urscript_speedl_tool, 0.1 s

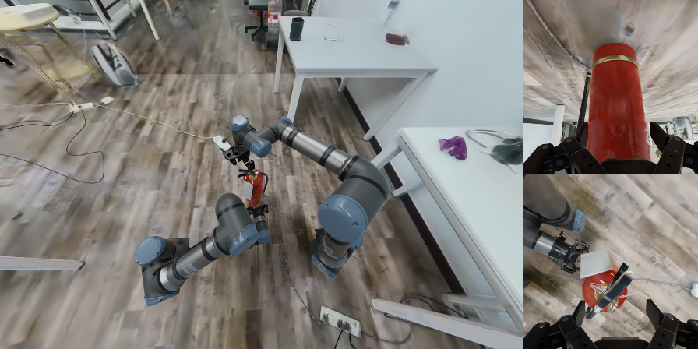R -73 750 503, 0 100 -1, -68 1 74, 88. L -6 1093 416, -16 50 85, -98 -1 -18, 88. Camera 1287, 3 86 52, 100 -3 0

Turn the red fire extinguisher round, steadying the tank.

speedl(in_tool([-0.001, 0.001, -0.011, 0.00, 0.00, 0.00]), a=5) # right
rq_move(0) # right
speedl(in_tool([0.003, 0.001, -0.006, 0.00, 0.00, 0.00]), a=5) # left
rq_move(0) # left
